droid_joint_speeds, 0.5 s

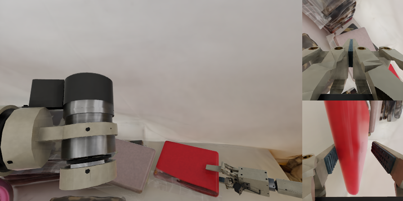R joints -127 -61 -79 93 87 51 95, 695 -238 49, 42 81 -42, 20 37 91, 56. L joints -70 108 18 -62 96 -89 50, 662 160 227, 56 30 -78, 71 -65 26, 0. Base. Camera 408 1 627, 80 0 -60, 0 -100 0

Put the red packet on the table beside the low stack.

[0.42, -0.15, -0.17, 0.31, 0.08, -0.50, 0.12, 0.14, 0.00, 0.00, 0.00, 0.00, 0.00, 0.00, 0.00, 1.00, 0.000, 0.000, 0.005]
